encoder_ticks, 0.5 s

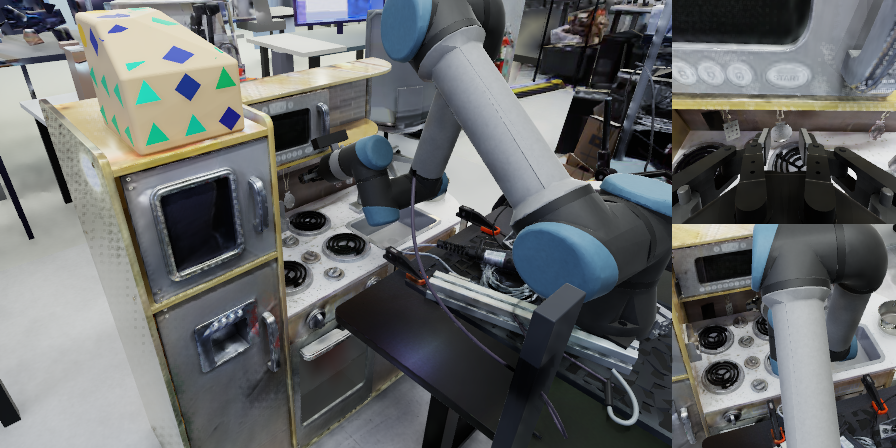R joints -187 -36 111 -223 -84 -5, 723 69 187, 85 0 -52, 1 -100 1, 30. Camera -151 709 703, 65 -55 -52, -64 -77 0
-84,1634,3310,-488,1096,1996,30

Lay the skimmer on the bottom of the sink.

-47,1869,3076,-703,1023,2047,30
